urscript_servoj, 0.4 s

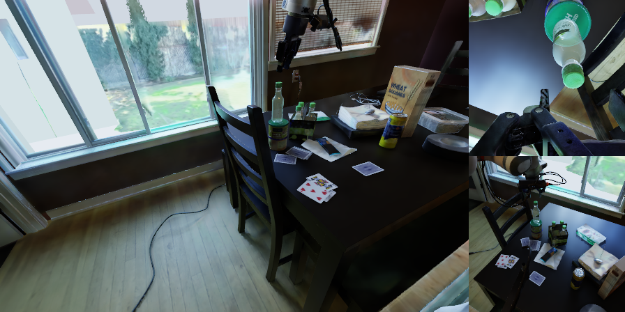R joints -22 24 10 -84 5 121 -44, 723 -143 345, 24 10 -96, -47 88 -3, 58. Camera 84 342 462, 78 -31 -54, -41 -91 -8
servoj([-0.3814, 0.4145, 0.1776, -1.4726, 0.0864, 2.1092, -0.7766])
rq_move(87)

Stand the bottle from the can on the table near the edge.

servoj([-0.3818, 0.4454, 0.1882, -1.4307, 0.0999, 2.0685, -0.8049])
rq_move(89)
